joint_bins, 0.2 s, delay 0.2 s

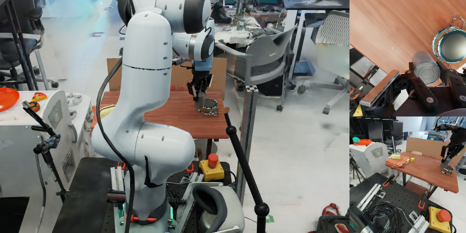R joints -10 17 -5 -121 1 138 115, 563 -145 117, 1 0 -100, 77 -64 1, 43. Camera -554 -116 845, 80 6 -60, 7 -100 0

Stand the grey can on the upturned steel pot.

126 139 128 144 129 123 126 10
